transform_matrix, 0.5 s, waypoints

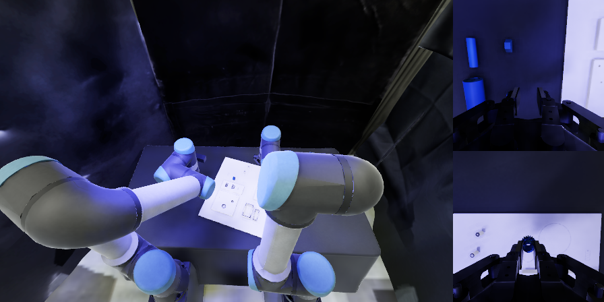R 504 -167 84, 15 -5 -99, -33 -95 0, 14. L 399 194 76, 0 0 -100, -33 -94 0, 24. Camera -120 5 932, 65 3 -76, 2 -100 -2
right matrix: 0.933 -0.326 0.153 0.504 -0.322 -0.945 -0.051 -0.167 0.161 -0.002 -0.987 0.084; gripper: 0.014
left matrix: 0.945 -0.327 0.003 0.399 -0.327 -0.945 0.004 0.194 0.002 -0.005 -1.000 0.076; gripper: 0.024

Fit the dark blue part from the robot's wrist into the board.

right matrix: 0.916 -0.326 0.234 0.537 -0.317 -0.945 -0.075 -0.084 0.246 -0.006 -0.969 0.065; gripper: 0.000
left matrix: 0.945 -0.327 -0.005 0.387 -0.327 -0.945 0.003 0.232 -0.006 -0.001 -1.000 0.057
